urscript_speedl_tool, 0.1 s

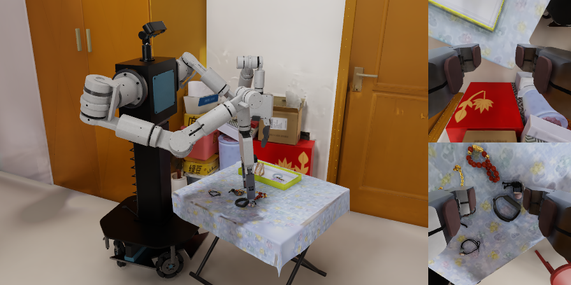R 157 818 1605, 10 100 2, 4 1 -100, 93. L 231 762 2062, 0 100 0, -93 0 36, 71. Camera 873, 0 34 94, 100 0 0

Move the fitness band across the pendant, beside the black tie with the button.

speedl(in_tool([-0.021, 0.015, -0.008, 0.00, -0.09, 0.64]), a=5) # right
rq_move(15) # right
speedl(in_tool([0.000, 0.000, 0.000, 0.00, 0.00, 0.00]), a=5) # left
rq_move(78) # left
